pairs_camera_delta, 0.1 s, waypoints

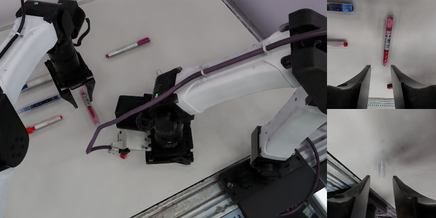R 48 104 726, 2 51 86, -7 -86 51, 38. L -209 -28 781, -4 49 87, 86 -42 28, 33. Camera 718, 0 -50 -86

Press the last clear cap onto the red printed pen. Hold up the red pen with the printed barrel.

R: position x=+0 y=+0 z=+0 rotation rx=+0.3 ry=+0.3 rz=+0.0 grip=+1 | L: position x=+12 y=+8 z=+14 rotation rx=-1.4 ry=+2.9 rz=+0.8 grip=-1
